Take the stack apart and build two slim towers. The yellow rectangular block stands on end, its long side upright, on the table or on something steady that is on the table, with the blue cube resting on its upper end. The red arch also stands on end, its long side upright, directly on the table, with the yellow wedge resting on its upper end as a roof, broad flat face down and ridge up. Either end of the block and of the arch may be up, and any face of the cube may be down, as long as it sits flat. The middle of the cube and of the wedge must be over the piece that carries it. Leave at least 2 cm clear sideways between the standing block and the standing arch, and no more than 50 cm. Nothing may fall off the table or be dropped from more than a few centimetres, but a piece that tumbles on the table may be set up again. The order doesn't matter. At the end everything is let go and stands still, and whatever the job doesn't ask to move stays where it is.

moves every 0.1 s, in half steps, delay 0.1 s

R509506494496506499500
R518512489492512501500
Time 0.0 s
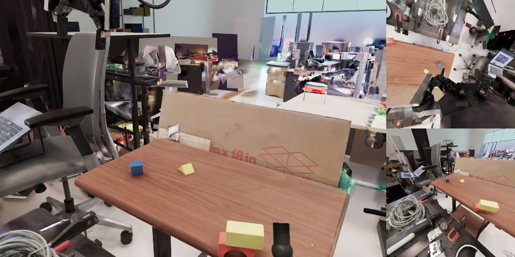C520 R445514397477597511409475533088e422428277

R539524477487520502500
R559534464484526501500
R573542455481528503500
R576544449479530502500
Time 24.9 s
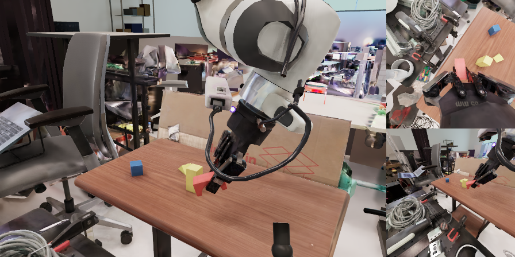C520 R509575372456590502502498600030e459443315

R463468560496482457490
R462472562498482457490
R464474565500484457490
R465480569502484456490
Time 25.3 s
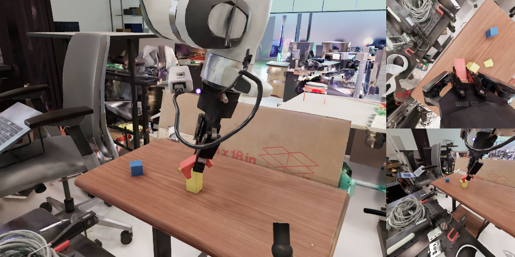C520 R503571383476597499492499600030e449438313

R467484569502484456490
R467490571504484456490
R466496575504484458490
R466502575506484458490
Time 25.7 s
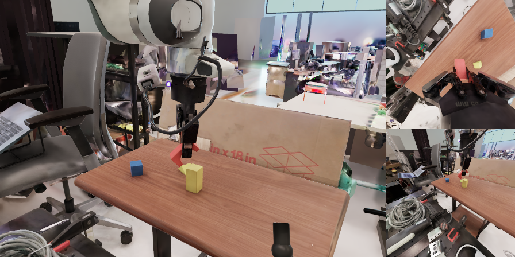C520 R497570393495600500484499599030e444436313

R467506577508484459490
R467512579510482459490
R471520582510482459490
R475528583510484459490
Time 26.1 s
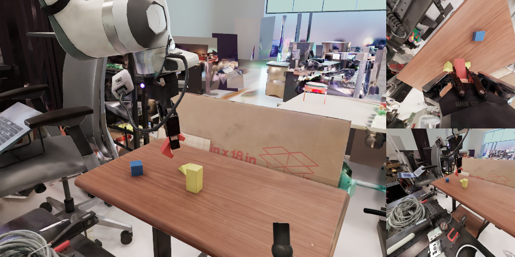C520 R489570405518598505474500596030e439437316

R476534585512484459490
R477540589513484460490
R481540594513482460490
R484542597513484460490
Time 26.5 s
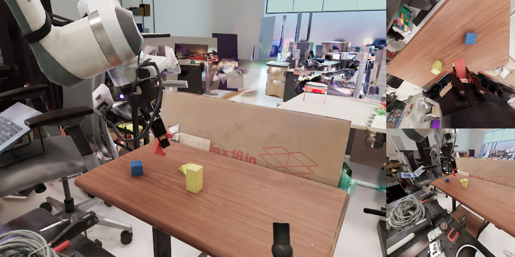C520 R483573415536592514465500594030e435439322

R489540594513484462490
R495534582512488468490
R500532575511488472490
R506528566511488476490
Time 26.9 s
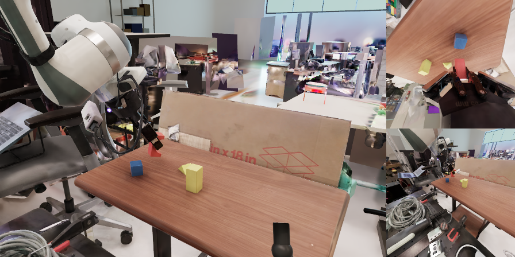C520 R478578424548585522459500591030e428444330

R509526561510490477490
R508524554510490479490
R507522550509492483490
R508518544507492485490
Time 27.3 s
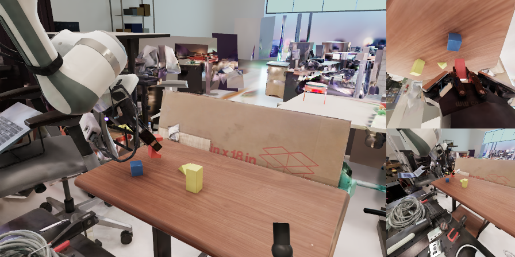C520 R476581429555579527455501590030e424448336

R509518538509492485490
R512520535509490483490
R510522532510490481490
R511520530507490485490
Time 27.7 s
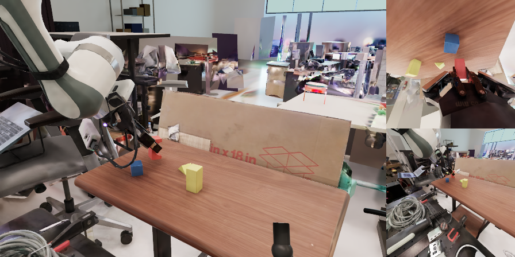C520 R476583430558576530454500589030e421450338

R509516530506492489490
R511508530504494491490
R511504530503494492490
R511502528503494494490
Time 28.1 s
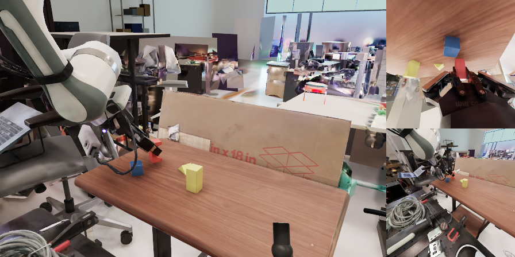C520 R476585431560573532452501588030e418453340

R511502526503494494490
R508504522503496494490
R505506515
R501506508
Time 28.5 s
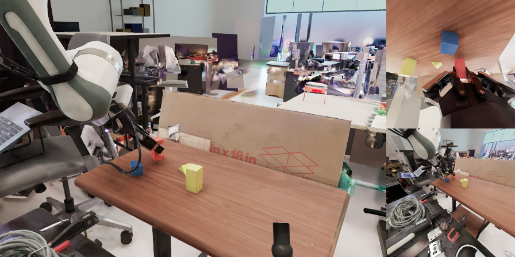C520 R477585434561571535450501587030e418454341

R499504504
hold
hold
R498496498
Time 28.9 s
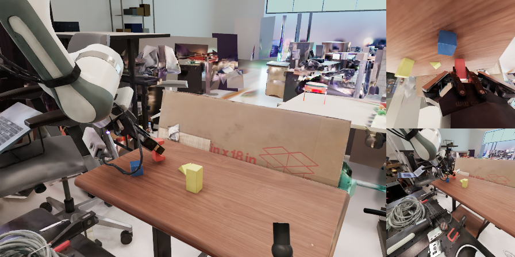C520 R478586435562570535450501587030e417455343

R498496498
R498496498
R498496498
R499496496
R499496496
R499496496
R499496496
R499496496
R499496496
R499498496
R499500496
R499500494
R499502496
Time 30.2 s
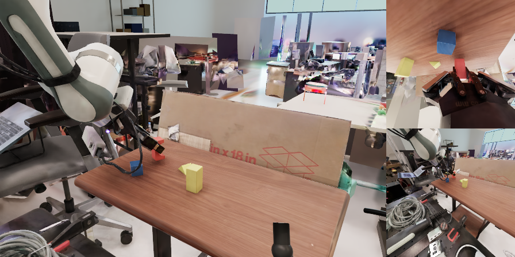C520 R477585435562570535450500587030e417455342

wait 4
R500502500
R502506500
R502510500
R502516502
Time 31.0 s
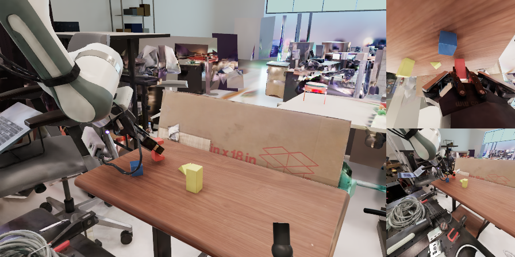C520 R477586434562570535450501587030e417455342

R502518502
R502520502
R501518504
R503518505
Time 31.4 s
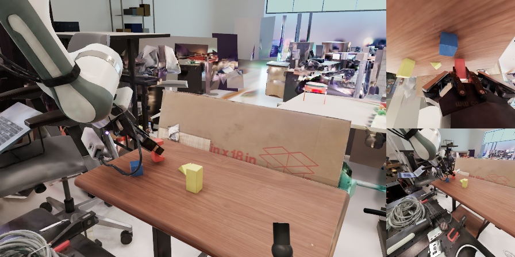C520 R477586434562570535450501586030e417455342

R503516505500500502526
R503516505500500502526
R503516505500500502526
R505516507500502500519
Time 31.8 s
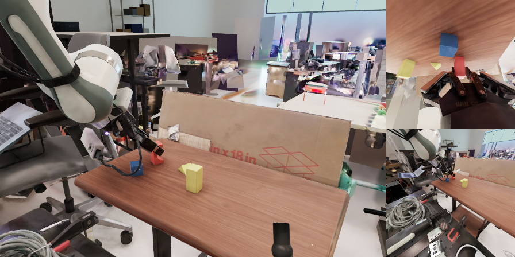C520 R477587434561571535450501586042e417455342

R505512507500500500510
R504508509
R502502511
R502500509
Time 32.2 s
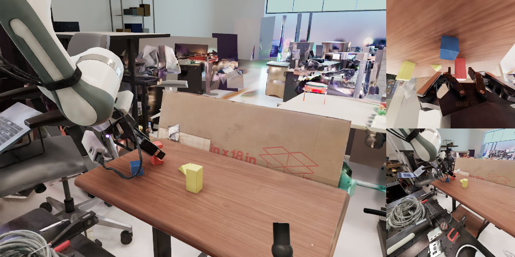C520 R477588434561571535450501587056e417456343

R501498506
hold
hold
hold
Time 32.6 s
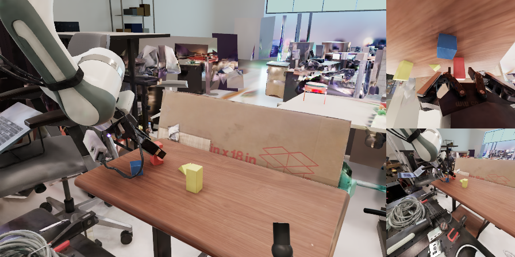C520 R478588435561571535450500587056e417457344

hold
R493492493498502502532
R486484489497502504532
R476474477491506517530
R468464466482510529521
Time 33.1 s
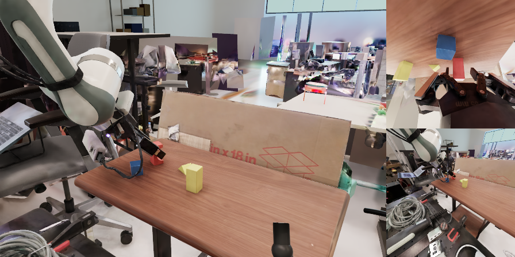C520 R477588435561571535450500587072e418456343

R464458451476512540511
R465456437475512546500
R467456425475512550500
R465462416473512550500
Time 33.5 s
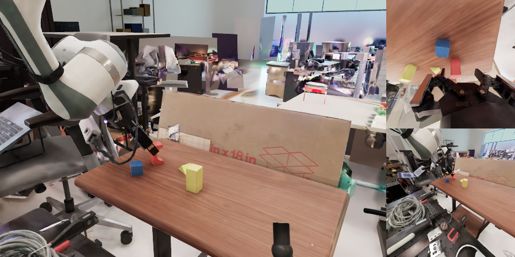C520 R472585433548584525456498590088e425451339

R462468410471512549500
R459474411471510546500
R461482424477508536500
R462492428480506533500
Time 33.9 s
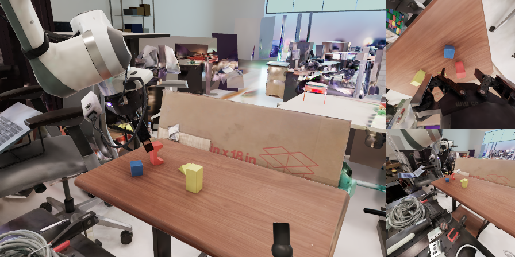C520 R470581427527595514462497592088e435445331

R464500432480506531500
R463504434480506529500
R466504441481504525500
R471500448484502519500
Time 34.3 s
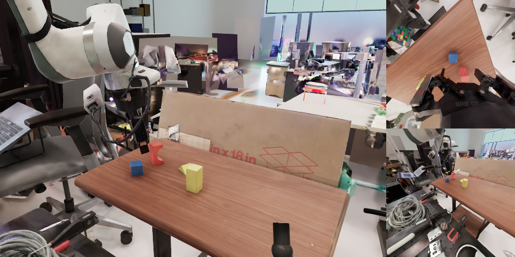C520 R468581422514599508466497594088e438443328

R471504456486502520500
R475508461486504520500
R476512463486504522500
R478512467487502518500
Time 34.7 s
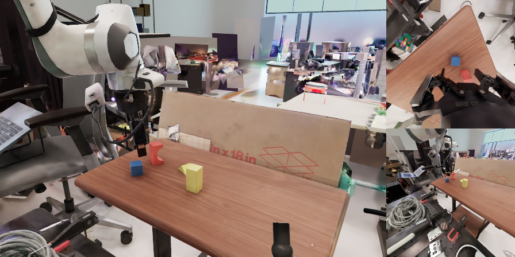C520 R466582419507600505467497595088e440443327

R478510474487502514500
R477508480490500510500
R477508482490500510500
R477508482490500508500
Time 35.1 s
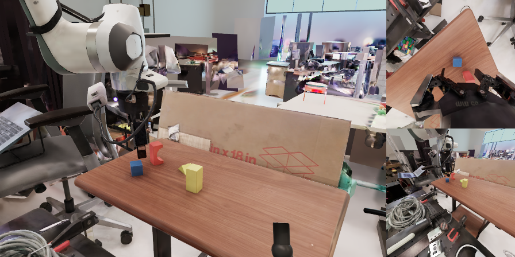C520 R466582418504600504469498595088e441443327

R479508482490500508500
R484506485493500507500
R489504492495500503500
R495502495
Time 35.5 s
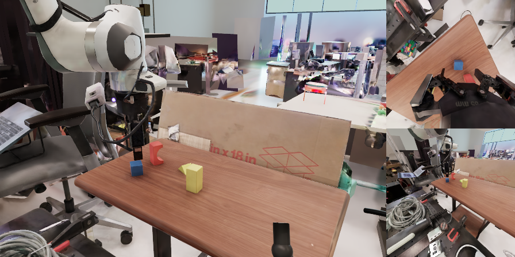C520 R464583416500600500469500595088e441443327

hold
hold
hold
hold
hold
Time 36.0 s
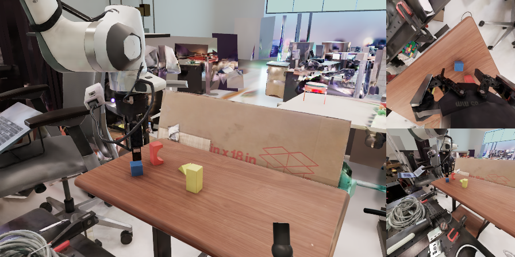C520 R464583416500600500469500595088e441443327

hold
hold
hold
hold
hold
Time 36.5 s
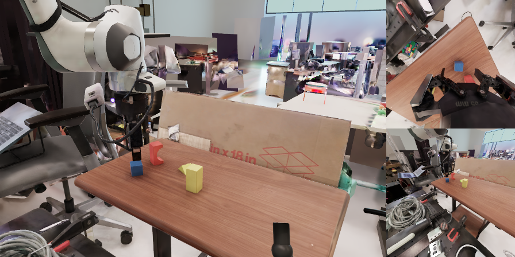C520 R464583416500600500468500595088e441443327

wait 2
R500512502
R500524502
R499544504
R499560506
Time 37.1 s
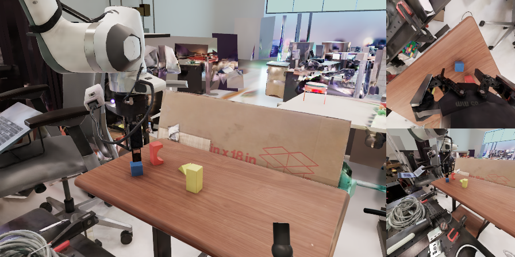C520 R463584415500600499468501595088e441444328

R500562510
R502558513
R504538513
R504522513
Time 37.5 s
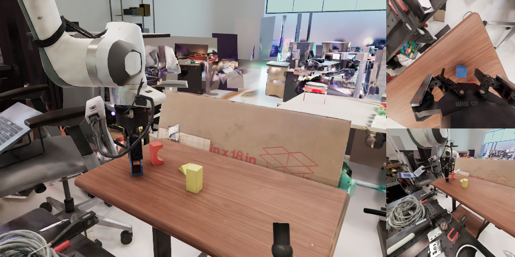C520 R463592415499600498468502595088e442447332

R504508513504502499460
R502502511504502499460
R502502509504502499460
R501502506504502499460
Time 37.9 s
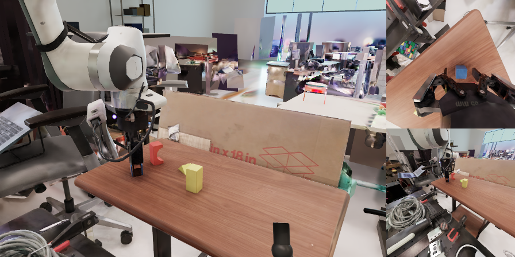C520 R463593415499600498468502595076e442448333

R501504506504502499460
R501504504502500498460
R500504500502500498460
R500502498500500500463
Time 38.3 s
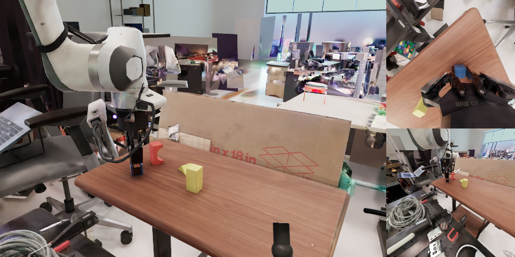C520 R463593416500600499469500595037e442449333

R501502496500500500470
R499502496500500500470
R499502496500500500470
R499502496
R499502496
R499502496
R499502496
R501490496
R501478496500504500490
R514456488500516500490
